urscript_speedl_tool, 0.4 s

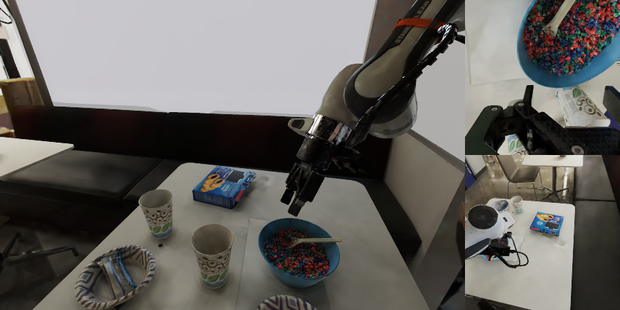R 129 329 432, -44 85 -28, -2 -32 -95, 76. Camera 461, 0 41 91, 100 1 0

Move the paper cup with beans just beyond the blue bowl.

speedl(in_tool([-0.101, 0.022, 0.140, -0.09, -0.42, -0.92]), a=5)
rq_move(0)
